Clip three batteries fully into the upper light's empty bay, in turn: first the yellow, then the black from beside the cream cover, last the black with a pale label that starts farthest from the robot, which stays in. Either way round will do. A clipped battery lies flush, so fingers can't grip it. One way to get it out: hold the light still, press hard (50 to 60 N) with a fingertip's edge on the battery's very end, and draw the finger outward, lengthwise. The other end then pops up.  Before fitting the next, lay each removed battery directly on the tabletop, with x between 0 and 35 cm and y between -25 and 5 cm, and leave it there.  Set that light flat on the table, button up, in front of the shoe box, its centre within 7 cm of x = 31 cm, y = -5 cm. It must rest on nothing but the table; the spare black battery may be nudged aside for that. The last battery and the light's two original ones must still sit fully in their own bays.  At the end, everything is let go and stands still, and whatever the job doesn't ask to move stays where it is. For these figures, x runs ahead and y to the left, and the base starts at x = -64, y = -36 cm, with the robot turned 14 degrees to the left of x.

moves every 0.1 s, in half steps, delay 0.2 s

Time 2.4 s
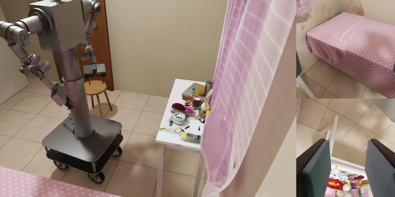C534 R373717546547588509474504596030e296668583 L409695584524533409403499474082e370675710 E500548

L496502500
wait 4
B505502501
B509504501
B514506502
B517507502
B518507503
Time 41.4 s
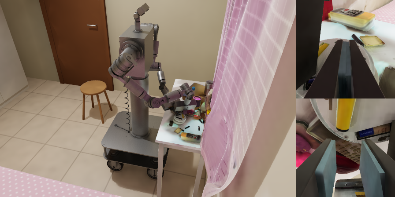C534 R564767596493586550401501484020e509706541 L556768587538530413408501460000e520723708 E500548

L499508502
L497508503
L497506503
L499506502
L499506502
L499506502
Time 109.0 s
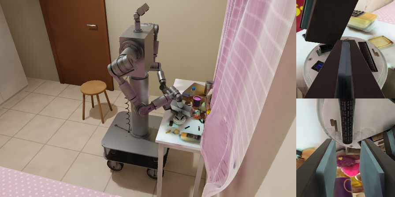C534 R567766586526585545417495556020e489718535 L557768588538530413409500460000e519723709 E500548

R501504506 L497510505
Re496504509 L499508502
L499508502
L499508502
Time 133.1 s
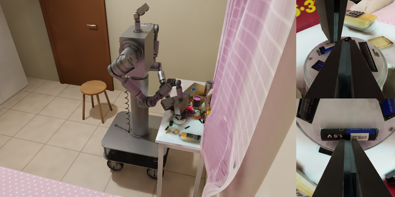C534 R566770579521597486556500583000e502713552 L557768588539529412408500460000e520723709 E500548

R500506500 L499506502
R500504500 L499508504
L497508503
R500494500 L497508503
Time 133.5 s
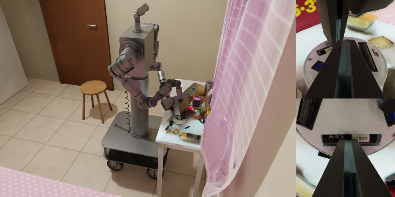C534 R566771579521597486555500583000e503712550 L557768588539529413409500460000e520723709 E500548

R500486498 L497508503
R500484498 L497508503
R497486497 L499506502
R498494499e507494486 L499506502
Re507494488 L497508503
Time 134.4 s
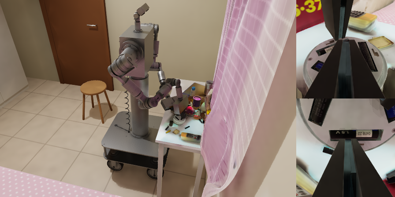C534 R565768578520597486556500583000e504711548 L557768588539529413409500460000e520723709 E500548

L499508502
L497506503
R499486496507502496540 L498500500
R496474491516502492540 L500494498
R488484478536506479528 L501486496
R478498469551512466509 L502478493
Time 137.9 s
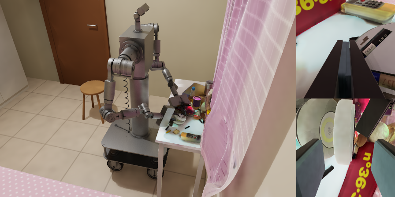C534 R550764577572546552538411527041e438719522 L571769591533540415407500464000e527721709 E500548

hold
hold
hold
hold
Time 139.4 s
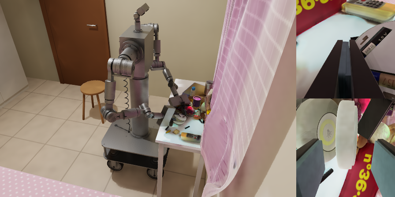C534 R552765578572546552538411526041e440720523 L571769591533540415407500464000e528721710 E500548

R503502503
R503502503
R503504505
R505504505
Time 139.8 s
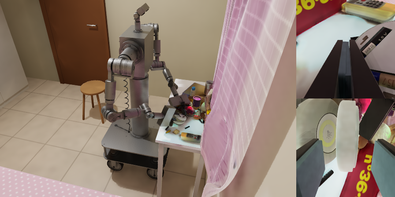C534 R553766579572546552538411526041e441720524 L571769591533540415407500464000e528721710 E500548

R505502505
R503502503
R503502503
R503502503
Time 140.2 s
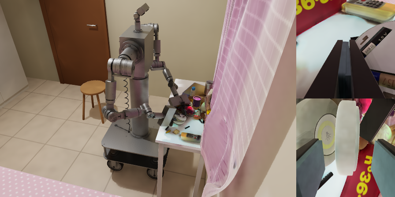C534 R553766580572546552538411526041e441721525 L571769591533540415407500464000e528721710 E500548

R505502503
R505504503
R505504505
R505502505
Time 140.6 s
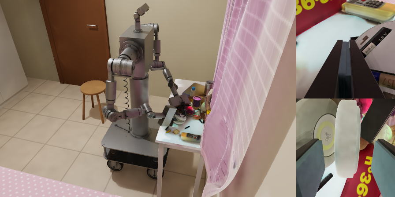C534 R554767580572546552538411527041e442721525 L571769591533540415407500464000e528721710 E500548

R503502503
R503502503
R505502503
R505502503
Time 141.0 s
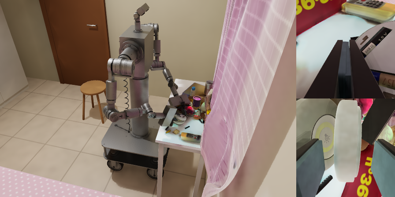C534 R555767581572546552538411526041e443721526 L571769591533540415407500464000e528721710 E500548

R505504505
R505504505
R503502503
R503502503
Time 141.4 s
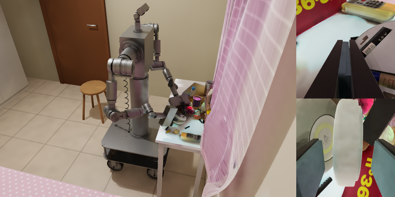C534 R556768582572547552538411526041e444722527 L571769591533540415407500464000e528721710 E500548

R505502503
R505502503
R505502505
R503504505
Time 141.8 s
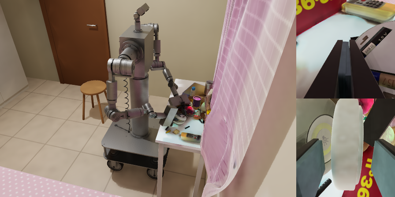C534 R557769583572547552538411526041e445722527 L571769591533540415407500464000e528721710 E500548

R503502503
hold
hold
hold
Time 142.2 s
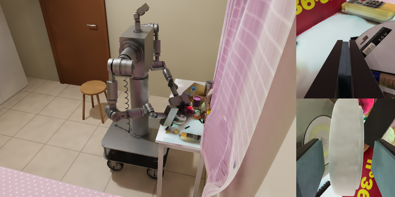C534 R558769583572546552538411526041e446722528 L571769591533540415407500464000e528721710 E500548

hold
R500500500500500500494 L499502502500500500504
R500502500500500500494
R500502500500500500489
R500500500500500500489
R500500500500500500489
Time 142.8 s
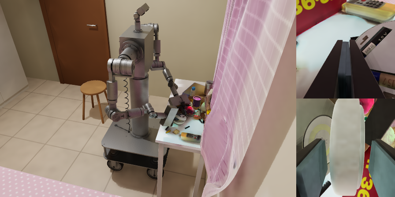C534 R558769583572546552538411526034e446722528 L571769591533540414407500464000e528721710 E500548

R500500500500500500489
R500500500500500500489
R500502500500500500489
R500502500500500500494
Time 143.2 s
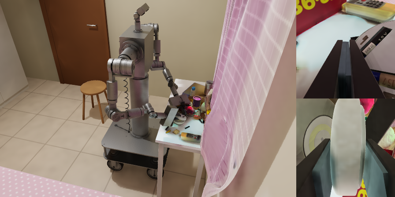C534 R558769583572546552538411526023e446722528 L571769591533540415407500464000e528721710 E500548

R500500500500500500494
R500500500500500500494 L500494500
R500500500500500500504 L502488500
L502486500
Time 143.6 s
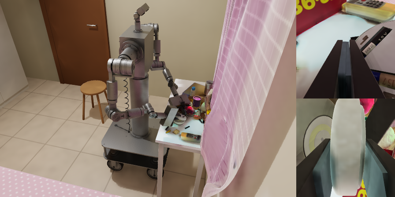C534 R558769583572546552538411526022e446722528 L571769591533540415407500464000e528721710 E500548

L500482500
L500488500
hold
hold
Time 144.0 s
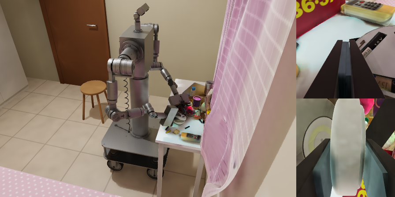C534 R558769584571546552538411527022e446722528 L571767591532541415406500465000e522723709 E500548

hold
L497480511
L493462522
R500486500 L484442543500498502500
R502470500 L478426561
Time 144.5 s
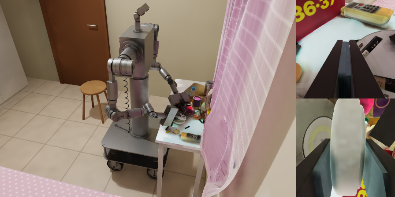C534 R558769584571546552538411527022e446722528 L570763593532541415406501465000e516724709 E500548

R509458496485492491500 L477436566
R514454490469484483500 L477446564
R519472487458480473500 L483464546
R525492483449474470500 L490480527e483504515
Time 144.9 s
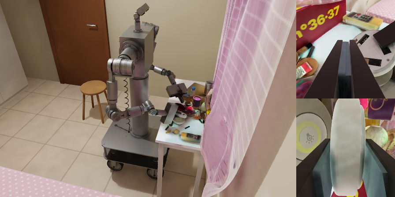C534 R558763583571548551533413536022e446722528 L565749606533542415407501465000e500725712 E500548

R522500482448474472500 L495492512e496502507
R524496482447474470500e519500493
R525498483447474470500e517500496
R525498483447474470500
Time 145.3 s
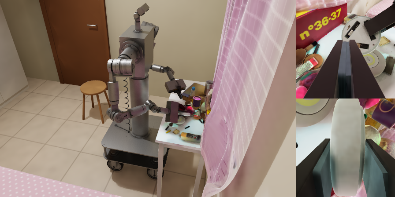C534 R564760579573551546504430571022e451721524 L564745611533541415407500464000e495726715 E500548

R522500482447472470500
R523500484447474470500
R524500482446474472500e517498494
R523500484448472472500
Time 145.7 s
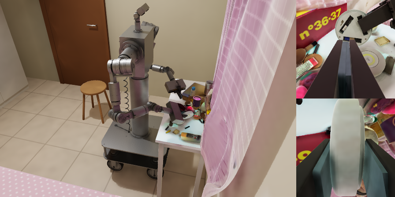C534 R569759575576551540474468591022e455720521 L564745611533541415407500464000e495726715 E500548

R525502483447470476500
R522508482444470483500
R526504481443468486500
R526506481443468486500
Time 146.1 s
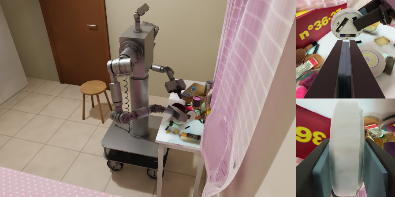C534 R574760572578552535451514586022e461718517 L564745611533541415407500464000e495726715 E500548

R526504479442468484500
R524506482443468486500
R526504481443468486500
R526504481443468486500e539482490
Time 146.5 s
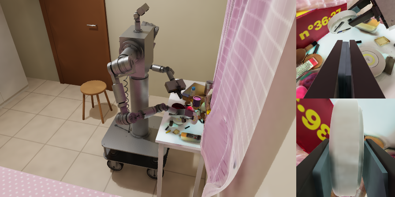C534 R579761569576558530437553556022e473712510 L564745611533541415407500464000e495726715 E500548

R526504481445468485500e536484495
R525506483445468487500
R526520487456476488500
R529532493467482490500
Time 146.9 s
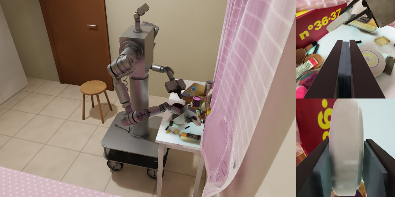C534 R584763565576561523436576510022e482708507 L564745611533541415407500464000e495726715 E500548

R520532499483490496500
R513524503
R507512502
hold
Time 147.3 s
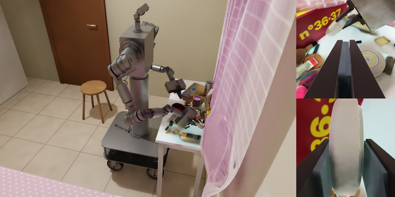C534 R589769563577562518440579486022e487707509 L564745611533541415407500464000e495726715 E500548

hold
hold
R500504498
R500506498
R500506500
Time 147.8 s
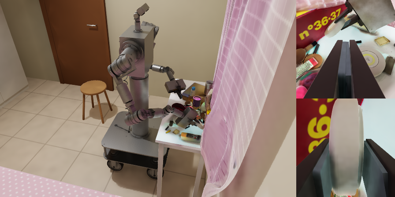C534 R590770563577562518440579487022e487707510 L564745611533541415407500464000e495726715 E500548

R500506500
R500506500
R500506500
R500506500
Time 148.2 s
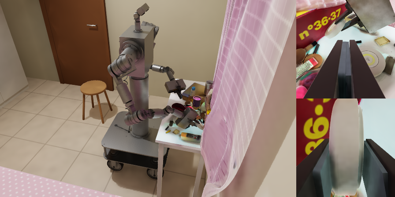C534 R590771563577561518440579487022e487708511 L564745611533541415407500464000e495726715 E500548

R500506500
R500506500
R500506500
R500500500
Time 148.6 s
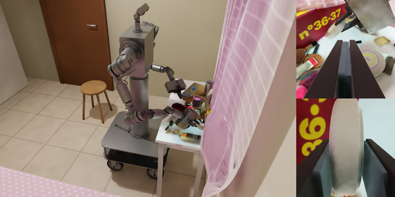C534 R590772563577561518440579487022e487709512 L564745611533541415407500464000e495726715 E500548

R500500500
hold
hold
R500500500500500500540 L500500500500500500540
R500500500500500500540 L500500500500500500540
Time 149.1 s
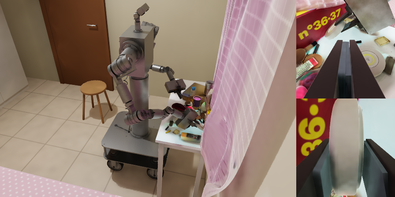C534 R590772563577561518440579487022e487709512 L564745611533541415407500464000e495726715 E500548

R500502500500500500540 L500500500500500500530
R500502500500500500524 L500500500500500500511
R500500500500500500507
hold
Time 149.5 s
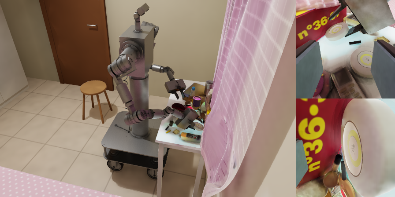C534 R590772563577561518440579487076e487709512 L563745611533541415407500464043e495726715 E500548

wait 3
R500502500
hold
R500504500
R500504500
R500504500
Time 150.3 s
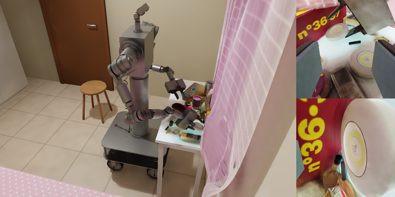C534 R590773563577561518440579487080e487709512 L563745611533541415407500464044e495726715 E500548

R496504499
R491502498
R489502499
R487502497
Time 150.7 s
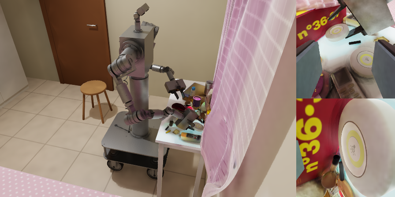C534 R589773563577561518440579486080e486709512 L563745611533541415407500464044e495726715 E500548

R483500496
R482500494
R482502494
R483502496
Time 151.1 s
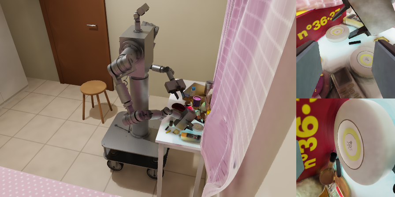C534 R586773563577561519440579486080e483709511 L563745611533541415407500464044e495726715 E500548

R483502496
R483502496
R489490497
R493478498
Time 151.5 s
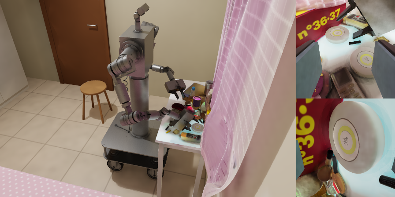C534 R582773562577561519440579486080e480709509 L563745611533541415407500464044e495726715 E500548

R488464495
R480454495
R476454494
R473456492e478490479
